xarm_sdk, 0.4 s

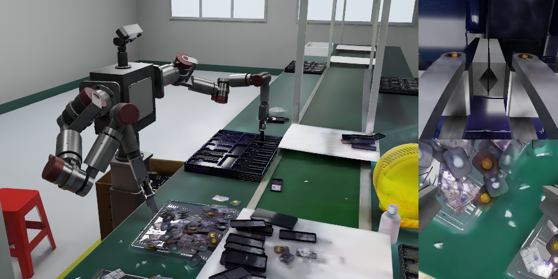R 318 -476 93, 32 -2 -95, 60 -77 22, 83. L 445 628 -2, 0 0 -100, 2 -100 0, 1. Camera 937 -1617 820, -32 88 -34, 94 34 0
right.set_servo_cartesian([318.0, -476.2, 92.9, 167.1, -13.4, 41.1])
right.set_gripper_position(850)
left.set_servo_cartesian([444.9, 628.4, -1.8, 179.9, 0.1, 1.0])
left.set_gripper_position(11)

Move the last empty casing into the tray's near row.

right.set_servo_cartesian([317.9, -476.2, 92.8, 167.1, -13.4, 41.1])
left.set_servo_cartesian([446.5, 628.6, 44.3, 179.7, -0.3, 1.3])
left.set_gripper_position(0)
